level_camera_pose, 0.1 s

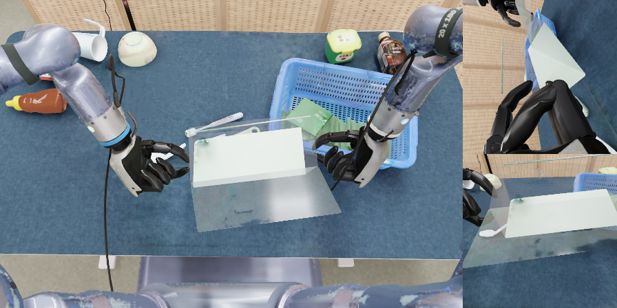R 165 599 320, -68 45 58, 35 89 -28, 17, tips -27 99 107, -49 114 132, -46 76 90, -56 72 72, -63 75 50. L -86 591 288, 87 30 40, -19 93 -31, 18, tips 20 96 109, 46 113 133, 39 78 82, 46 78 64, 56 80 46. Camera 795, 0 88 47, 100 0 0
R541650330432545558535589472017t500500500i500500500m500500500r500500500l500500500 L479648322587530540481593469018t500500500i500500500m500500500r500500500l500500500

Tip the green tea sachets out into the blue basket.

R533653325429550550534586463015 L475651317586532539486589458016i500501500
